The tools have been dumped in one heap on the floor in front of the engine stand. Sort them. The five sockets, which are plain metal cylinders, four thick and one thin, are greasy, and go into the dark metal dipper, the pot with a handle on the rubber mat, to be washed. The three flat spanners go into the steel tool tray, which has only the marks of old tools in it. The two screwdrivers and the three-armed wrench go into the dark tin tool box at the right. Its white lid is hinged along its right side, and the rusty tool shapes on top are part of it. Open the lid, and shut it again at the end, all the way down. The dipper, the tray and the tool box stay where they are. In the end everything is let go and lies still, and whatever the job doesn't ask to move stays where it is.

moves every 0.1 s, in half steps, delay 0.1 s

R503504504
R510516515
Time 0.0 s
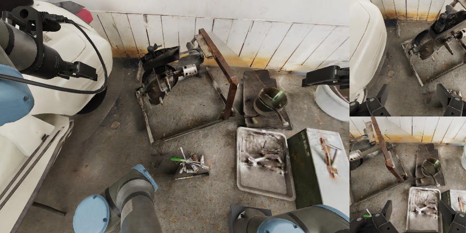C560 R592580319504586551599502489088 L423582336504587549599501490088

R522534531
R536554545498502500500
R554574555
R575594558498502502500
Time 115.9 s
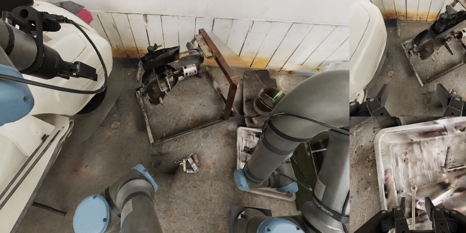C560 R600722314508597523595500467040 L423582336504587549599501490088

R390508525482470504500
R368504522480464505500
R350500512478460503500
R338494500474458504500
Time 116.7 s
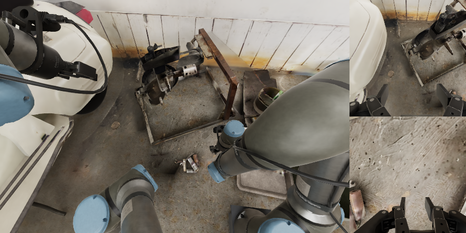C560 R551721314501600496599500513040 L423582336504587549599501490088

R364464434477460493500
R381460429479464493500
R402460433481468493500
R423464440485474494500
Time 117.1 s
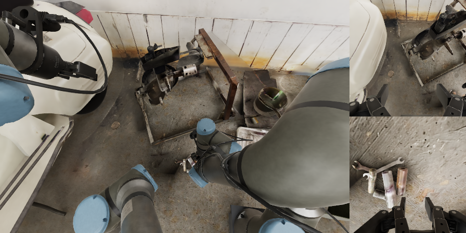C560 R527715302508598482593500537040 L423582336504587549599501490088

R443472453489480495500
R465482468494488497500
R482492486496494499500
R494496497
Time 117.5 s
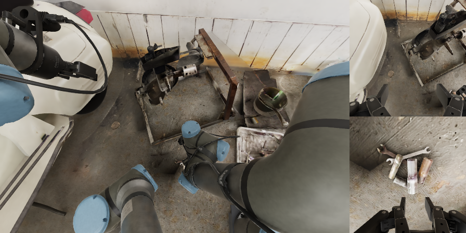C560 R518710294513596476588500547040 L423582336504587549599501490088

hold
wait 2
R500510498
R501520496
R503530494
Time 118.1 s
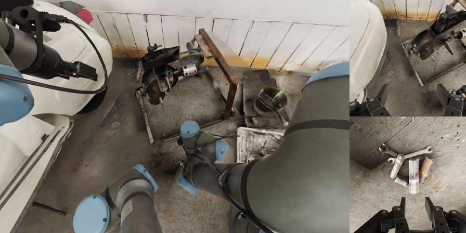C560 R518711294513596476588500548040 L423582336504587549599501490088

R505530491
R505520493
R505518493
R503518495
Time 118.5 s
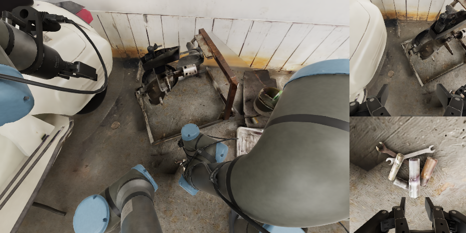C560 R518715293513596476588500548040 L423582336504587549599501490088

R503520494
R503518494
R503516494
R503518494
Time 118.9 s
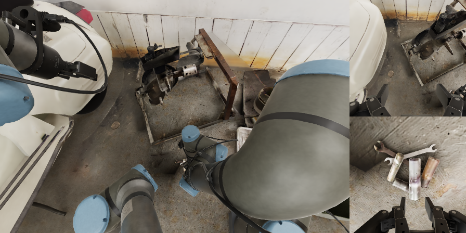C560 R518718292513596476588500548040 L423582336504587549599501490088

R503516495
R503514495
R503512495
R503512495
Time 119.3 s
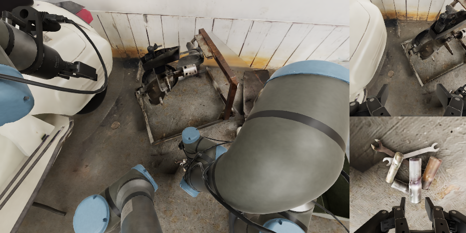C560 R519721292513596476588500548040 L423582336504587549599501490088

R503510495
R503510495
R503508495
R501508496
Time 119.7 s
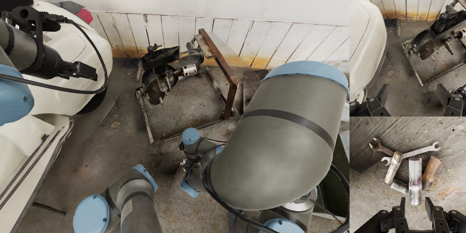C560 R519722291513596476588500548040 L423582336504587549599501490088

R502506498
R502506498
R502506498
R501508496
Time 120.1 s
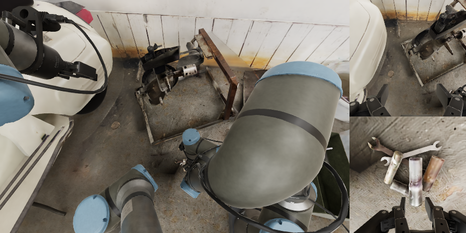C560 R519723291513596476588500548040 L423582336504587549599501490088

R503508495
R503508495
R504506497
R502506498
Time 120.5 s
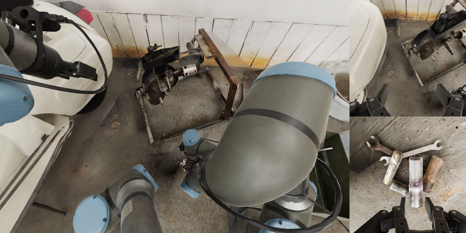C560 R519724291513596476588500548040 L423582336504587549599501490088

R502506498
R502506498
R502506498
R502504498
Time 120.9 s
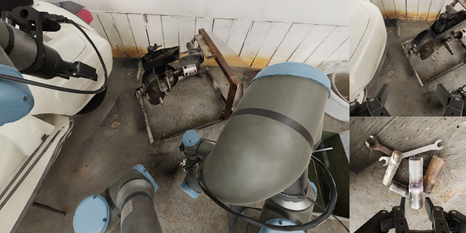C560 R519725290513596476588500548040 L423582336504587549599501490088

R502504498
hold
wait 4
R500500498500502500461
R500498500500502500461
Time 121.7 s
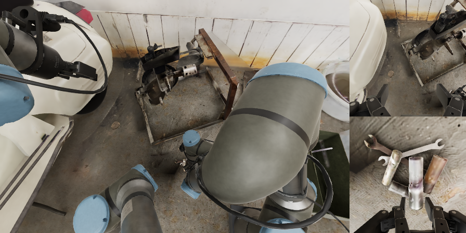C560 R519726290513596476588500548039 L423582336504587549599501490088

R500498500500500500463
R500498500500500500473
R500498502500500500473
R498498500500500500473
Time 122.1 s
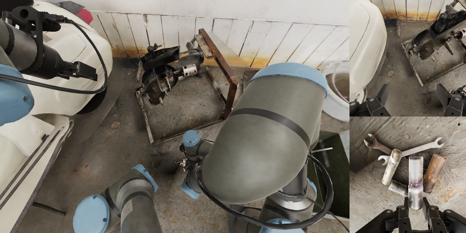C560 R520726290513596476588500547028 L423582336504587549599501490088

R498490502
R498484502
R499474504
R499470504
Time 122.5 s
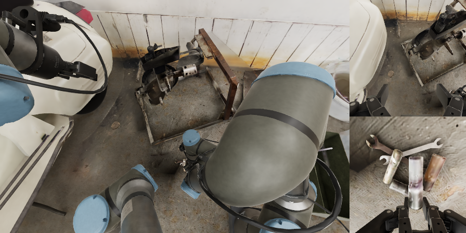C560 R519724290513596476588500548028 L423582336504587549599501490088

R499466504
R498468502
R500468502
R500468502
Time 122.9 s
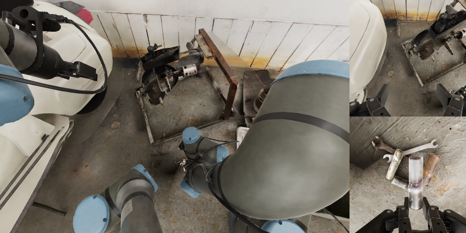C560 R519718290513596476588500548028 L423582336504587549599501490088

R500468500
R500468500
R500480500
R500490502
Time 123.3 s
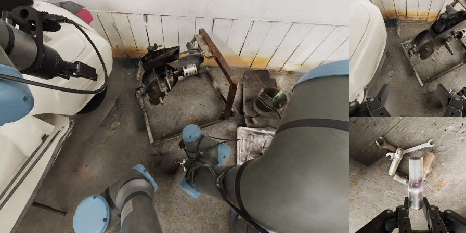C560 R519713290513596476588500548028 L423582336504587549599501490088

hold
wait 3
R507498509502504500490
R525488533504510497490
R556474567505520495490
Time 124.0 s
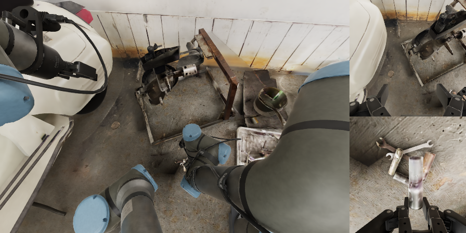C560 R520712292513596476589500546028 L423582336504587549599501490088

R590458599507528493490
R627444614511536492490
R655434616511540490490
R679424603510542486490
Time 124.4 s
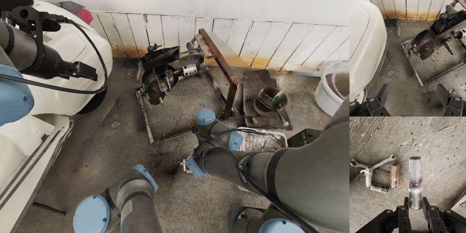C560 R537704308513597479595494530028 L423582336504587549599501490088

R693422583508542487490
R694420558506540487490
R674428535505534489490
R640442517503526490490
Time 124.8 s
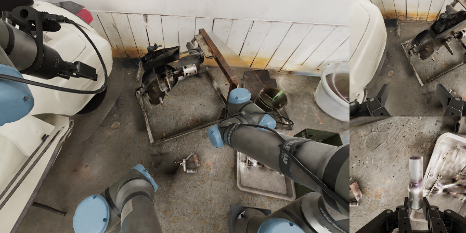C560 R571690323516597480599485504028 L423582336504587549599501490088

R590462506501516494490
R541482503502508498490
R510494501
hold
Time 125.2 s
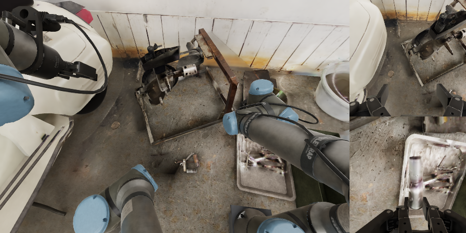C560 R586684324517596479598481494028 L423582336504587549599501490088

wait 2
R503500508
R511496535500504498490
R526492573502506498490
R547490611503510495490
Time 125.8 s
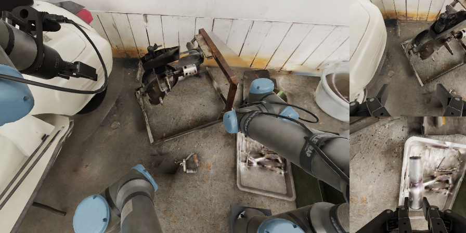C560 R587683328517596479598481493028 L423582336504587549599501490088

R569492638505512495490
R592496655505516495490
R615502662505516495490
R637508659505516493490
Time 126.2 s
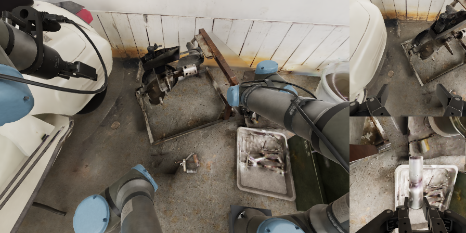C560 R600682352518596481596479484028 L423582336504587549599501490088

R654514651505516493490
R663520633505518493490
R664526611505518493490
R655528588503516494490
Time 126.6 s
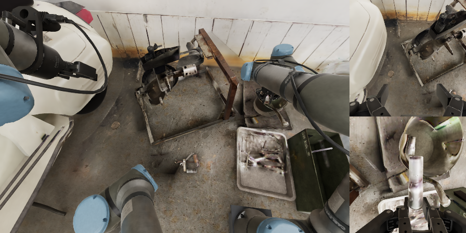C560 R628684379520596483593476473028 L423582336504587549599501490088

R638528564501512494490
R609524544501508496490
R568518523502506498490
R530508510
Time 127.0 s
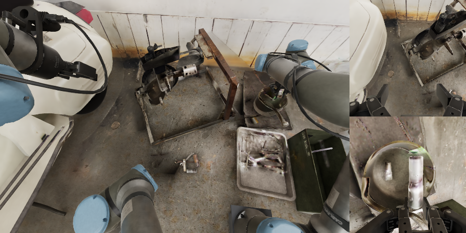C560 R651688390522596483590473466028 L423582336504587549599501490088

R508504503
hold
hold
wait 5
R500510498
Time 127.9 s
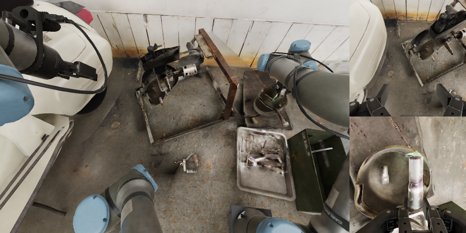C560 R653689391522596483590473465028 L423582336504587549599501490088

R501522494
R501532494
R501534494
R499534496
R499534496
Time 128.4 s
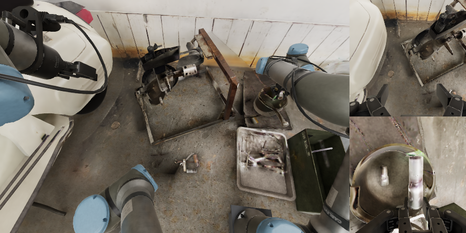C560 R653694390522596483590473465028 L423582336504587549599501490088

R499536496
R500536498
R500536498
R500534498
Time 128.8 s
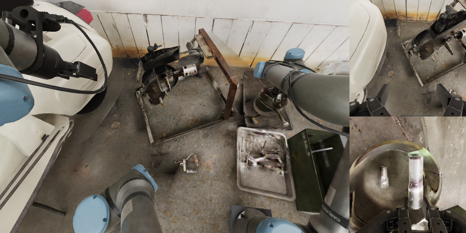C560 R653700390522596483590473465028 L423582336504587549599501490088

R499534496
R499534496
R500534498
R500534498
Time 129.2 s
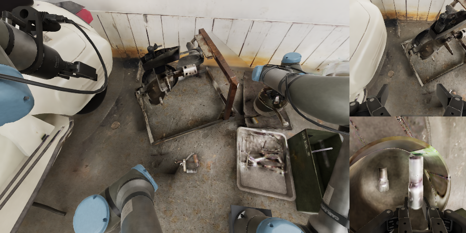C560 R653706390522596483590473465028 L423582336504587549599501490088

R500534498
R500534498
R500536498
R499536496
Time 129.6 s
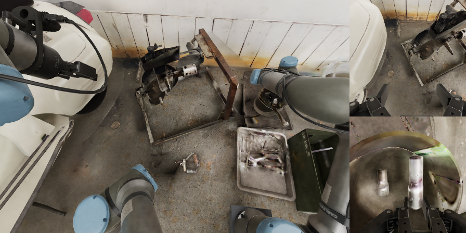C560 R653712390522596483590473465028 L423582336504587549599501490088

R499534496
R500534498
R500534498
R500534498
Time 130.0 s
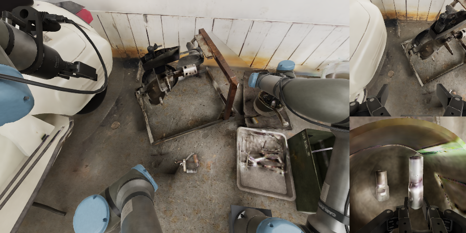C560 R653718390522596483590473465028 L423582336504587549599501490088

R500526500
R500524500
R500516500
R500512500
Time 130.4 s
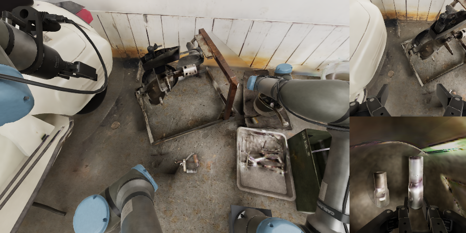C560 R653723390522596483590473465028 L423582336504587549599501490088

R500504500500500498514
R500504500500500498514
R500500500500500500514
R498500500500498500506
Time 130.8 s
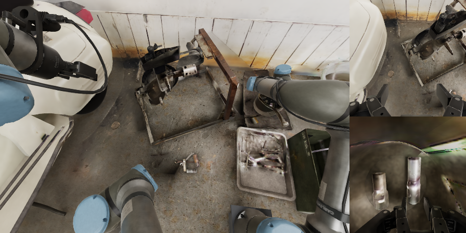C560 R654723390523596483589472465039 L423582336504587549599501490088

R498494498
R500488498
R498478500
R498472500
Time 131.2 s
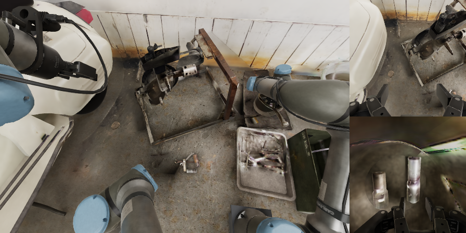C560 R654723390523596483590472466042 L423582336504587549599501490088

R498466500
R498466500
R498466500
R498466500
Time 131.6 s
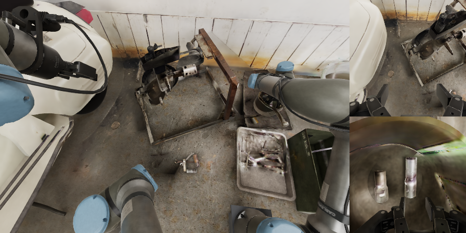C560 R654717390523596483590472466042 L423582336504587549599501490088

R498466500
R498466500
R498466500
R498466500
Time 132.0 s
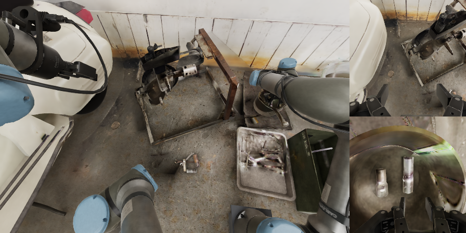C560 R654712390523596483590472466042 L423582336504587549599501490088

R498466500
R498466500
R498464502
R498464502
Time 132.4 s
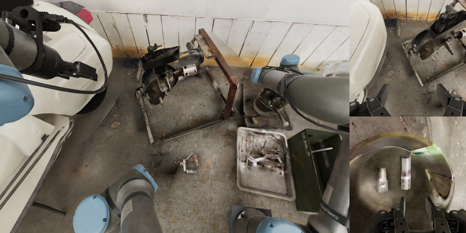C560 R654707389523596482590472466042 L423582336504587549599501490088

R498464502
R498464502
R498464502
R498464502
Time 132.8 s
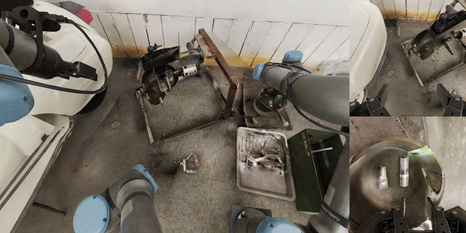C560 R654701389523596482590472466042 L423582336504587549599501490088

R498466500500500500507
R498466502500500500507
R498464502500500500506
R498464502
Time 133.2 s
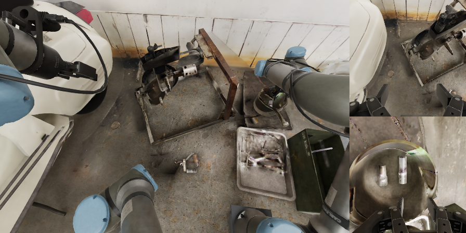C560 R654696389523596482590472466049 L423582336504587549599501490088

R498474502
R498486502
R498496502
R498496500
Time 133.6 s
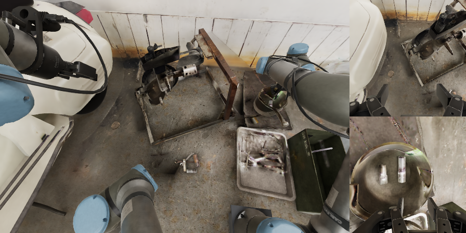C560 R654692390523596482590472466049 L423582336504587549599501490088

R498496500
hold
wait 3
R490498497
R466494490500500502500
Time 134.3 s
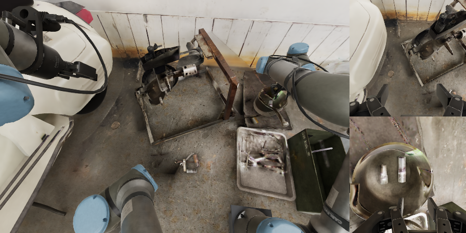C560 R653692390523596482590472466049 L423582336504587549599501490088

R435486479503498504500
R402478463505496505500
R375474444507494505500
R357472425507494505500
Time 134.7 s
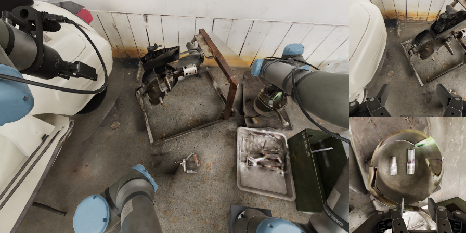C560 R641689385521596484591475467049 L423582336504587549599501490088

R348474404505492507500
R347478384505492507500
R353486367505492509500
R365492355505494507500
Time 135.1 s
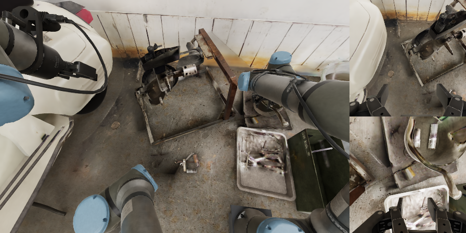C560 R614685367518598488593480470049 L423582336504587549599501490088

R383498350503492510500
R401504354503492508500
R423508363503494508500
R442510383503496506500
